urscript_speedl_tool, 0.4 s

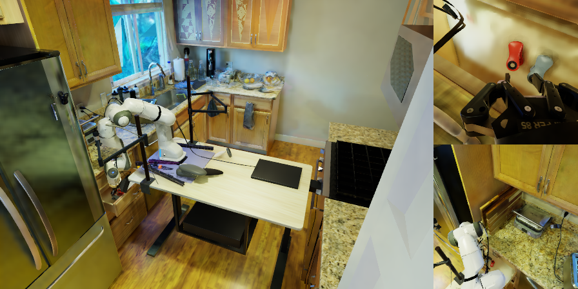R -783 1324 1576, -26 84 48, -14 46 -88, 45. Camera 1090, 0 50 86, 100 0 0

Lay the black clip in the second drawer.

speedl(in_tool([-0.067, 0.062, -0.070, 0.01, -0.16, -0.02]), a=5)
rq_move(116)
